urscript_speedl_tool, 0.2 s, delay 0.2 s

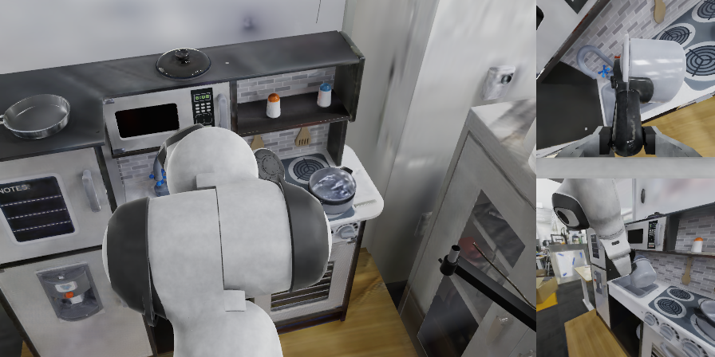R -113 826 767, -44 81 40, 86 50 -8, 32. Camera 991, 1 69 72, 100 -2 0

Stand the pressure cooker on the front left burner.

speedl(in_tool([0.048, 0.066, -0.027, 0.56, 0.24, 0.39]), a=5)
rq_move(255)
